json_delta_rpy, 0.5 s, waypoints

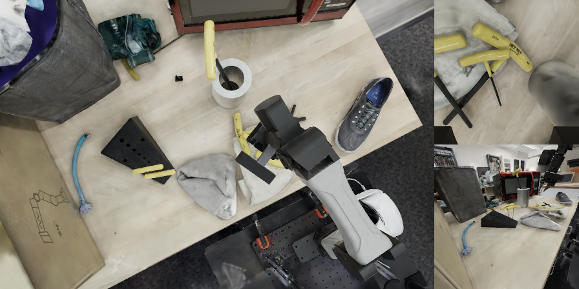R 416 2 142, 29 1 -96, 85 45 26, 31. Camera 388 178 896, 4 -2 -100, -46 -89 0

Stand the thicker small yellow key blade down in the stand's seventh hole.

{"arm": {"position": {"x": 3.2, "y": -1.8, "z": -25.7}, "rotation": {"roll": 0.1, "pitch": 6.1, "yaw": 4.0}, "grip": 0.42}}
